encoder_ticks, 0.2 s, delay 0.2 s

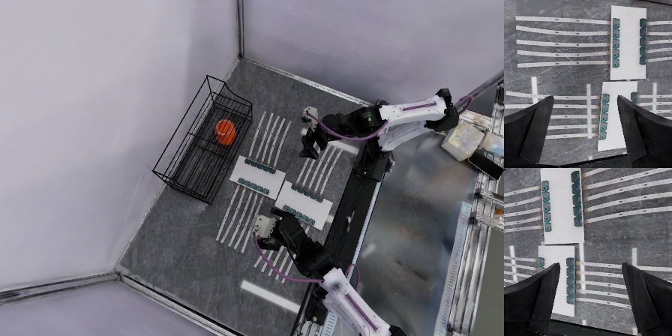R joints 31 68 58 -36 12 33, 283 -151 199, 69 18 -70, -1 -97 -26, 78. L joints -28 64 56 -34 -11 -30, 285 170 203, 71 -18 -68, 1 -97 26, 80. Camera 305 291 1142, 12 -28 -95, -91 -42 1
2404,2819,2706,1641,2186,2423,78,1730,2780,2681,1657,1926,1710,80

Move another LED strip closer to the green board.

2409,2816,2701,1664,2204,2419,78,1730,2780,2681,1657,1926,1710,81
